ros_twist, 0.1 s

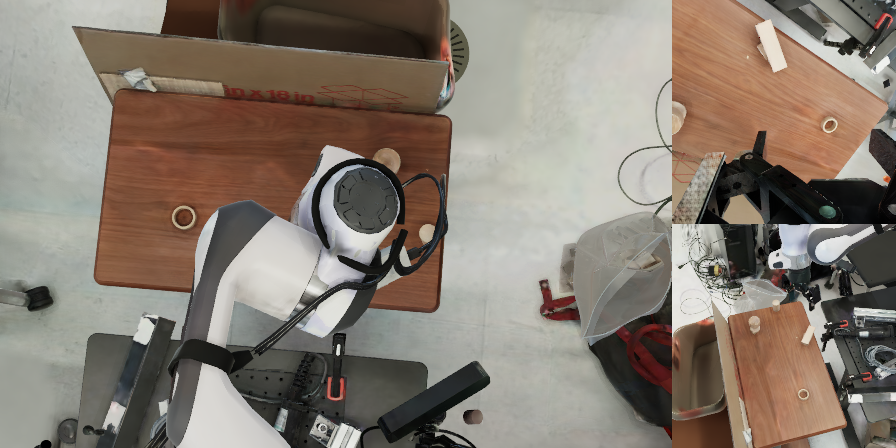R 507 -39 281, -6 24 -97, -56 79 23, 88. Camera 420 -106 1411, 10 1 -99, 13 -99 0

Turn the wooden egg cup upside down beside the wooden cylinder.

twist: {linear: {x: 0.148, y: -0.078, z: -0.121}, angular: {x: 0.38, y: -0.27, z: 0.49}}
gripper: {position: 0.088}
